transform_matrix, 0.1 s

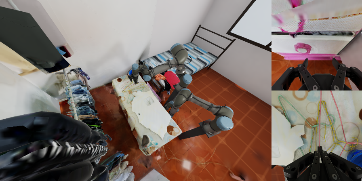R 634 -504 738, -1 0 -100, 22 -97 0, 4. L 308 -148 200, 69 13 -71, 18 -98 0, 88. Camera 878 236 1715, -18 -53 -83, -95 30 1
right matrix: 0.975 0.223 -0.010 0.634 0.223 -0.975 -0.002 -0.504 -0.010 0.000 -1.000 0.738; gripper: 0.004
left matrix: 0.698 0.183 0.692 0.308 0.128 -0.983 0.131 -0.148 0.705 -0.003 -0.710 0.200; gripper: 0.088

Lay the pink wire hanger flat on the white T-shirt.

right matrix: 0.975 0.223 -0.003 0.635 0.223 -0.975 -0.003 -0.504 -0.004 0.002 -1.000 0.779; gripper: 0.000
left matrix: 0.698 0.183 0.692 0.308 0.127 -0.983 0.133 -0.148 0.704 -0.005 -0.710 0.200
